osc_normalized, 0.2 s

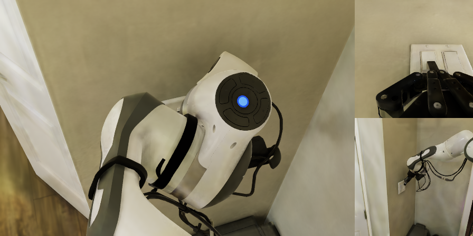R 652 72 358, 46 26 -85, -49 87 0, 0. Camera 158 -9 1099, 55 11 -83, 22 -98 1

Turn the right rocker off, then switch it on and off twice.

[0.034, 0.017, -0.005, -0.004, 0.004, 0.003, 1.00]
